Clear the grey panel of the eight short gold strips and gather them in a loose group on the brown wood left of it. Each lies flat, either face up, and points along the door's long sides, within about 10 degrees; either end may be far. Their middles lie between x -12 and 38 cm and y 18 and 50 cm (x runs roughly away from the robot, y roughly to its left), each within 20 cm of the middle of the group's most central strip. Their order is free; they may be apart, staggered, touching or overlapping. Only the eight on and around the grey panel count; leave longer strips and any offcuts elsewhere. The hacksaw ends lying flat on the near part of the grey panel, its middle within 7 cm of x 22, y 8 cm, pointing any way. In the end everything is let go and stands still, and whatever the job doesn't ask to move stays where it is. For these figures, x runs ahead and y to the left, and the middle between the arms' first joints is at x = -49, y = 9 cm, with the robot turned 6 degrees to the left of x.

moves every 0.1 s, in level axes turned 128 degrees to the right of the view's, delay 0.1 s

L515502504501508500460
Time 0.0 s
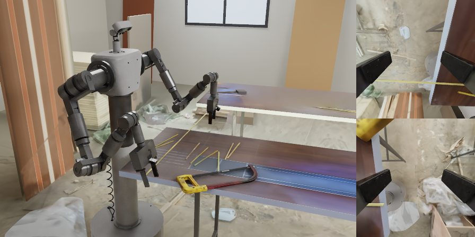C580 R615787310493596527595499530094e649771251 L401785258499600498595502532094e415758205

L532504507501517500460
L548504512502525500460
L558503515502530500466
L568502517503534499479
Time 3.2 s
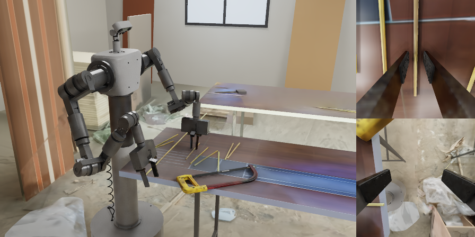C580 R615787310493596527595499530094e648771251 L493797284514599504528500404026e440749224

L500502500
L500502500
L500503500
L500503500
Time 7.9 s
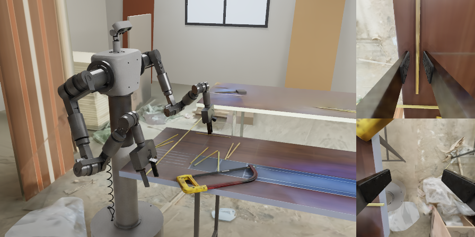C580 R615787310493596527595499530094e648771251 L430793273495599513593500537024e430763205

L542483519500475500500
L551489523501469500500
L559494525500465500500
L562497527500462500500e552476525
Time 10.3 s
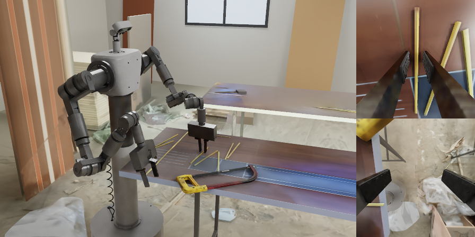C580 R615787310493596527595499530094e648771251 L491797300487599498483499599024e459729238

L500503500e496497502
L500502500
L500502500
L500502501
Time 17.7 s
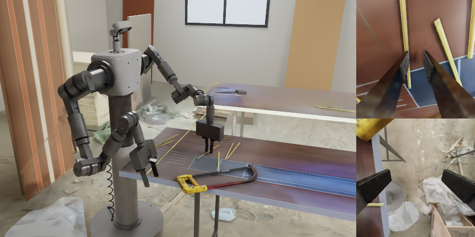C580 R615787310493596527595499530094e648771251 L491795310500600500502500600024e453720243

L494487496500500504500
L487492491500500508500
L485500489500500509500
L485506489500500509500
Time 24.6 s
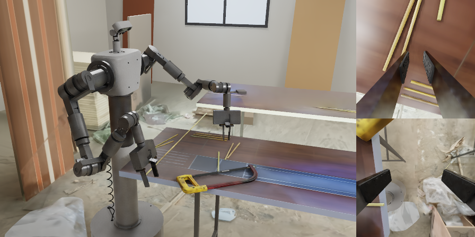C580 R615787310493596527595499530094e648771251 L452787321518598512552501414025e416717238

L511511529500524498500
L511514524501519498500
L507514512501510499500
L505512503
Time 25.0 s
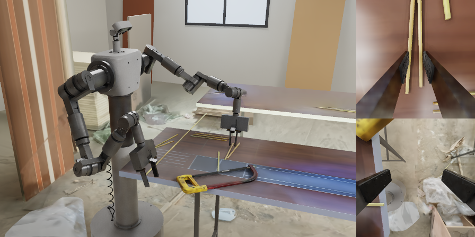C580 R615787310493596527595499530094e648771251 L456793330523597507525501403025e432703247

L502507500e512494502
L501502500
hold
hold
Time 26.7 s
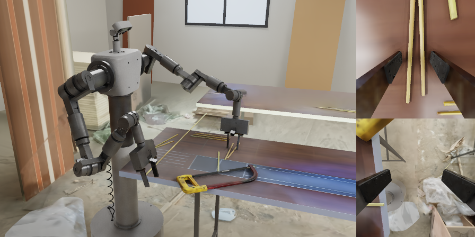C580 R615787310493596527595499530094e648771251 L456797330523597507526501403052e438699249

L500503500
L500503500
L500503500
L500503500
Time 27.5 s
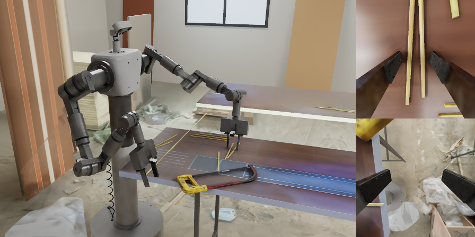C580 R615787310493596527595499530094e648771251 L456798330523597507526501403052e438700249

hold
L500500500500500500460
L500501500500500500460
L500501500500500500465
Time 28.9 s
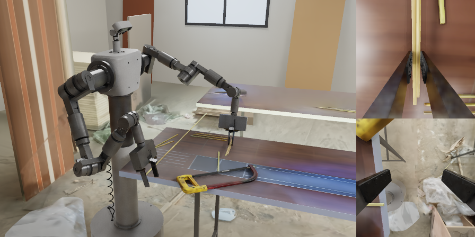C580 R615787310493596527595499530094e648771251 L457789324524597506544495410013e452682251

L499492458507464505490e326701418
L500496450512459509490e319721404
L502496444517456514490e317740391
L502495435521448518490e320757379
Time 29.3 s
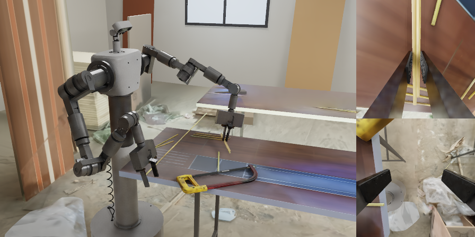C580 R615787310493596527595499530094e648771251 L453789310530595494578472445013e455678251

L505493435527451526490e327773368
L507492430530447531490e336787359
L510495434536454538490e345801349
L511499427537447541490e356813340
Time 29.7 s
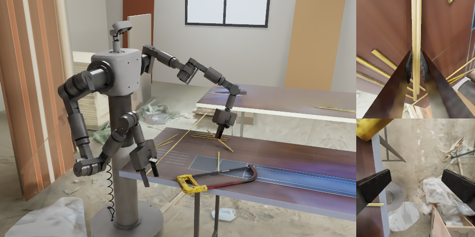C580 R615787310493596527595499530094e648771251 L449791295535592484593464496014e455678251

L515502438540460548490e363823330
L517507441541460552490e371831321
L522502455543474554490e373833318
L500500500500500500490
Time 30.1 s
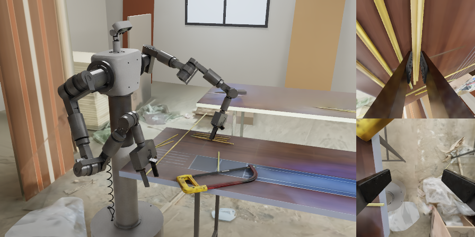C580 R615787310493596527595499530094e648771251 L447796286540590484591464521013e455678251

L500500500
L497500498
hold
hold
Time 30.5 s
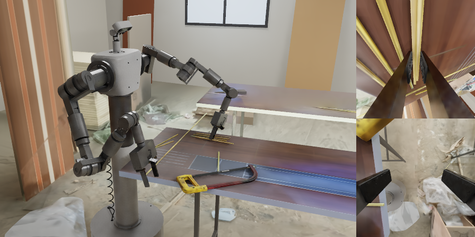C580 R615787310493596527595499530094e648771251 L447796286540590484591463521013e454678251

hold
L499495508
L498490516
L498492515499500503490
L498496512499499505490
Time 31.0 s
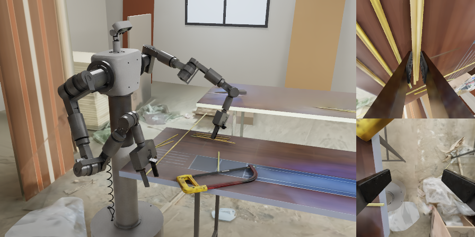C580 R615787310493596527595499530094e648771251 L447794289540590484591464521013e453678251

L498498510499499505490
L498498509499499504490
L499499508499499504490e503504500
L499499507499499503490e504504500
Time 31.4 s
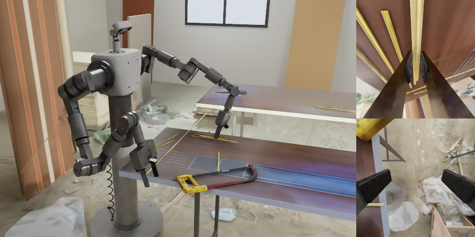C580 R615787310493596527595499530094e648771251 L445793294534593483593471524013e453678251

L500500506499499503490
L500501505499498503490
L499501505499498504490
L499500505499499504490
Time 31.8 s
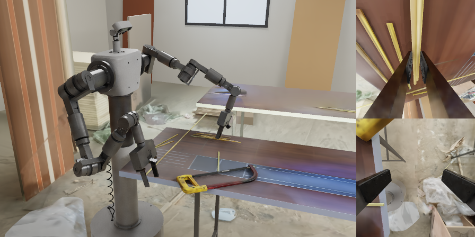C580 R615787310493596527595499530094e648771251 L444793297529594483593476527013e454680251

L500500504
L499501504499499502490
L499501504499499503490
L499501503
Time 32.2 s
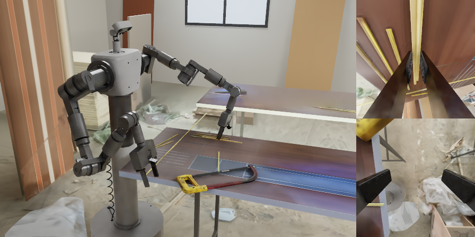C580 R615787310493596527595499530094e648771251 L445793299526595482594480527013e454681251

L500500502500499502490e496497500
L500500502e496496500
L499499503500500502490
L499501502499499503490
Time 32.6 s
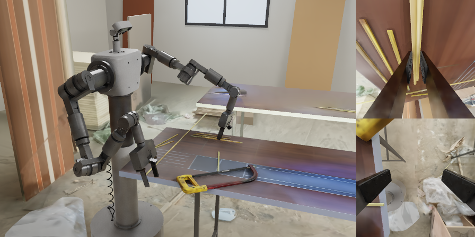C580 R615787310493596527595499530094e648771251 L445793299524595482594482528013e454680251

L500501502499499503490
L500502502499499503490
L499502502499499503490
L499502501499499503490
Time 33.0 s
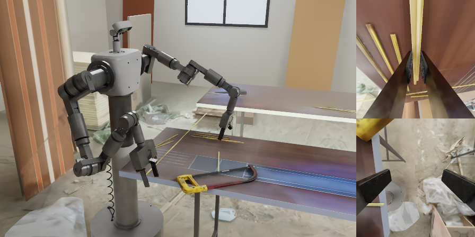C580 R615787310493596527595499530094e648771251 L444793301519596481594487530013e454682251

L500502501499499503490
L500502501499499504490
L499502501499499504490
L500502501499499503490e497501500
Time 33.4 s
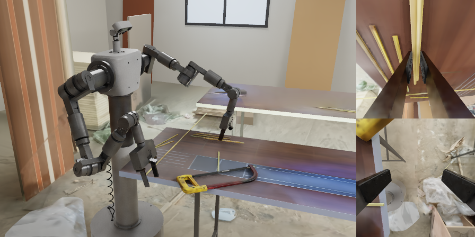C580 R615787310493596527595499530094e648771251 L444794301515597480594492532013e454683251

Le495500500
hold
hold
hold
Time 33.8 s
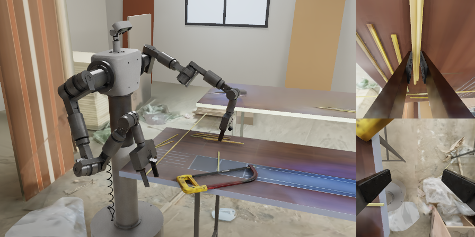C580 R615787310493596527595499530094e648771251 L444794301513597479594494532013e454683251

hold
L500501501
L500502501
L500502500
L500502500
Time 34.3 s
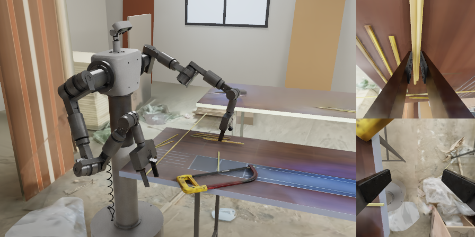C580 R615787310493596527595499530094e648771251 L445795301514597479595494532013e454683251

L500503500
L500503500
L500503499
L500502500
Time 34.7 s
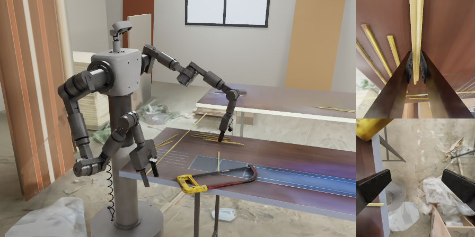C580 R615787310493596527595499530094e648771251 L445796301514597479594493532013e454684251

L500502500
L500503500
L500503500
L500502500
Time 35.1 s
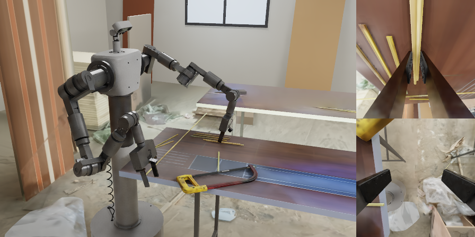C580 R615787310493596527595499530094e648771251 L445797301514597479594493532013e454685251

hold
hold
hold
hold
L500500500500500500514
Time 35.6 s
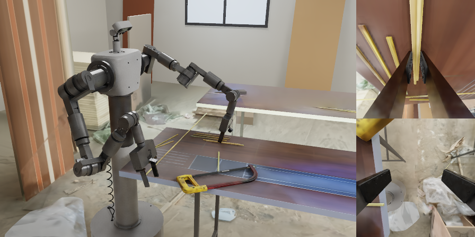C580 R615787310493596527595499530094e648771251 L445797301514597479594493532013e454685251

L500498500500500500514
L500490500500500500507
L500482500
L502473503
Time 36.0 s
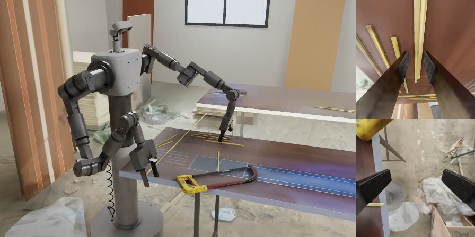C580 R615787310493596527595499530094e648771251 L444795301513597480594494533027e454683251

L504469506
L505467508
L508467509
L505482505
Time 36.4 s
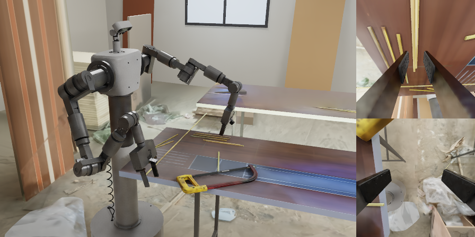C580 R615787310493596527595499530094e648771251 L445782304513597479594494533027e455678251

L502496501
hold
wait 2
L501501500e499501500
L505503499499503500500e498504500
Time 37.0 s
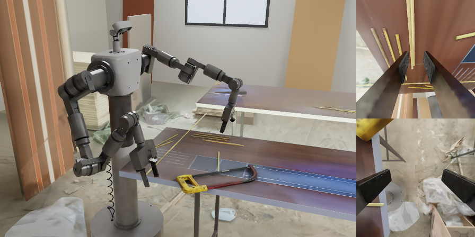C580 R615787310493596527595499530094e648771251 L446779305513597479594494533027e456678251

L509506499498506500500e495508501
L513509499498508499500e492512501
L515510499499510499500e492514500
L517511499499512500500e491516500
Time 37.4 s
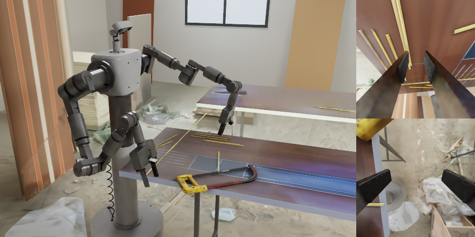C580 R615787310493596527595499530094e648771251 L452782305511596476597494522027e454682251

L519510501499513500500e487521500
L519509503501514500500e484525499
L517508504502513500500e488523498
L518504507504513500500e484528497
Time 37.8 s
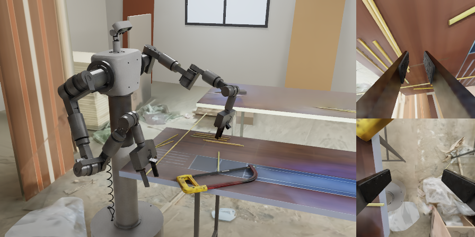C580 R615787310493596527595499530094e648771251 L460785305507597475600494504027e450689251

L516501509505512500500e485532495
L513498512507510500500e487529495
L513495512509509500500e483527494
L509492512510508501500e483527493
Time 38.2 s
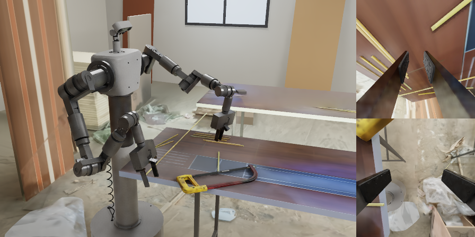C580 R615787310493596527595499530094e648771251 L468784311504599485599494484027e444701249

L504490512510506501500e487525493
L504488513510504500500e490522493
L501488511510502500500e490520493
L499487510509501500500e491517493
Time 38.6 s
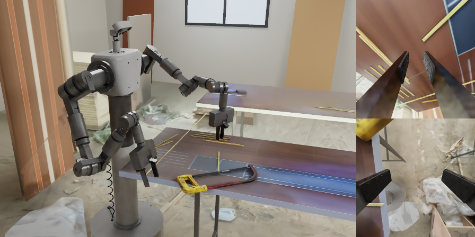C580 R615787310493596527595499530094e648771251 L470779316502600499597498477027e439710246

L498489507507500500500e494513495
L499491505505500500500e496509496
L499495503503500500500e497506498
L499498502e499503499
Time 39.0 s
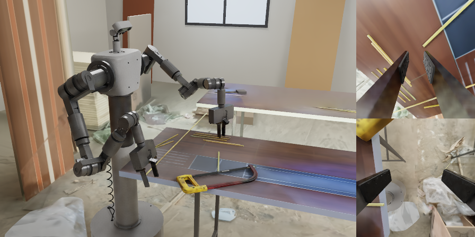C580 R615787310493596527595499530094e648771251 L469775318502600507597500476027e437715244

hold
hold
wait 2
L512508506504509499500
L524516512508518497500
